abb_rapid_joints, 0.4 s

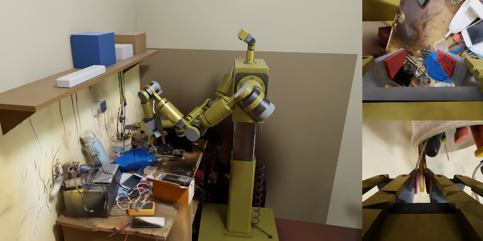R joints -65 108 -149 42 -80 -54 113, 745 -79 183, 99 1 -14, 1 99 11, 12. L joints -132 -111 100 -85 -19 126 -161, 479 180 192, -11 -39 -91, 77 55 -32, 60. Camera 126 1768 928, 13 -93 -34, -99 -14 0
T_ROB_R: MoveAbsJ [-64.6,108.2,-148.9,42.3,-80.0,-54.3,113.5], vmax, fine, tool0;
T_ROB_R: g_MoveTo 12.0;
T_ROB_L: MoveAbsJ [-132.2,-110.7,99.6,-84.9,-19.2,126.2,-161.5], vmax, fine, tool0;
T_ROB_L: g_MoveTo 59.7;

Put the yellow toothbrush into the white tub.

T_ROB_R: MoveAbsJ [-64.5,108.3,-148.9,41.7,-80.5,-54.0,114.3], vmax, fine, tool0;
T_ROB_R: g_MoveTo 6.8;
T_ROB_L: g_MoveTo 61.8;
